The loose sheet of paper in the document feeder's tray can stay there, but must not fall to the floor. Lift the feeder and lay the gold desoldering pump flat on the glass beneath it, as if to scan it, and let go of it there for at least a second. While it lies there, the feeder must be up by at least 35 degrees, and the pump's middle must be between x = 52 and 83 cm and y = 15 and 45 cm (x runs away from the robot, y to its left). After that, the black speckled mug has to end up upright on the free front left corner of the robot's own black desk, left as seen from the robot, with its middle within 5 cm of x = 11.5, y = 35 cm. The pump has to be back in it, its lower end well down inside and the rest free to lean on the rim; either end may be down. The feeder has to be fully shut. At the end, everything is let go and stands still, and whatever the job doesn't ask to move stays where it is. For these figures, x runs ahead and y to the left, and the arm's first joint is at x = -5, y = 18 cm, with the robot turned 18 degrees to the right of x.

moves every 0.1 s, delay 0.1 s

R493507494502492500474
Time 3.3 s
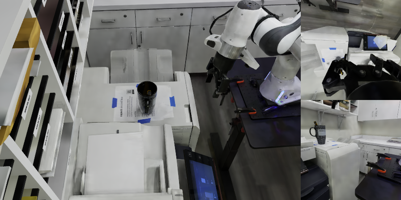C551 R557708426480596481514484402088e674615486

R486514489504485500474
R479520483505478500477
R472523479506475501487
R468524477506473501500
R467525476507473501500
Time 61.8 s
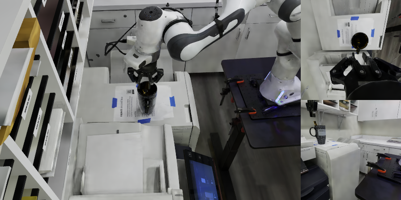C551 R491714439494600503600506500036e610633470

R485502504497498495500
R487502502497498495500
R488503501497497496500
R489503501496497496500
R490503501496497496500
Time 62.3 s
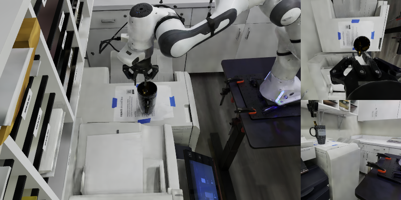C551 R488714442497600503600503500036e606636470

R491503501496498496500
R493502499496498497500
R494503496497498497500
R496503494497498498500
R497503494497497498500
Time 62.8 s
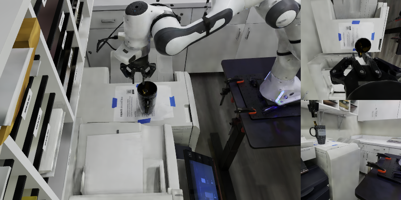C551 R487714443498600503600502500036e604638470

R497503494497497498500
R497503494497498498500
R497503495497498498500
R498502497497499499500
R498501499
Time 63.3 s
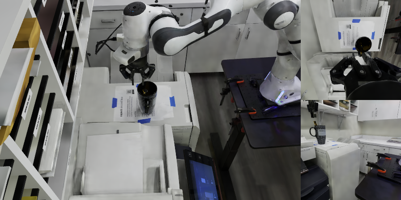C551 R486715442500600501600500502036e603639470

hold
hold
R502499500
R502499500
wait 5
R501510511
R501521522
R501522523
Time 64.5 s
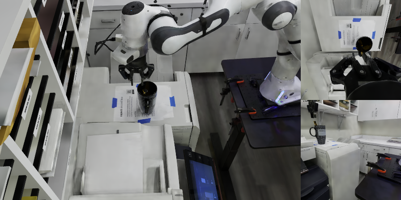C551 R486717444501600500600499502036e602640471

R499529518
R499531510
R499532503
R499524500
R498521499
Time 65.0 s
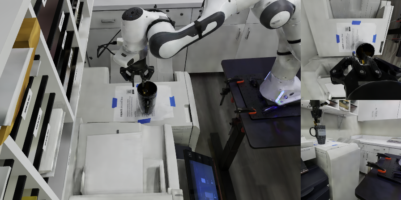C551 R487726449502600500600498501036e602640472

R497519499
R496518498
R496518498
R496517498
R496516498
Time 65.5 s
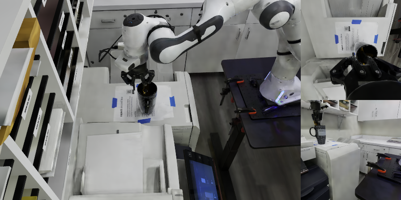C551 R487732449502600500600498501036e601641472

R496515498
R496514498
R495512498
R495509498
R495507498
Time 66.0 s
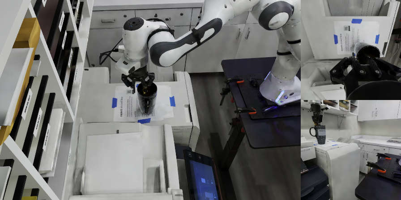C551 R487734449502600500600498501036e601641472

R495505498
R495505498
R497504498
R498503499
R499502500
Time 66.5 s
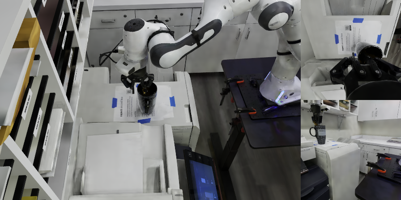C551 R486736448500600500600500502036e601641472

hold
hold
hold
hold
R500499500501500500464
R500498500501500500464
